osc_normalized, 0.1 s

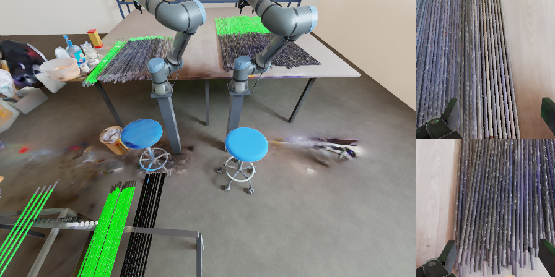R 369 -369 416, 48 1 -88, 0 -100 -1, 88. L 373 368 423, 48 0 -88, 2 -100 1, 87. Camera -1160 -15 759, 65 -2 -76, -4 -100 0

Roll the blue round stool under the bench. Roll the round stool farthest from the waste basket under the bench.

[-0.026, -0.088, -0.062, 0.016, 0.040, -0.016, -1.00, -0.043, 0.052, -0.054, -0.008, 0.008, 0.007, -0.99]
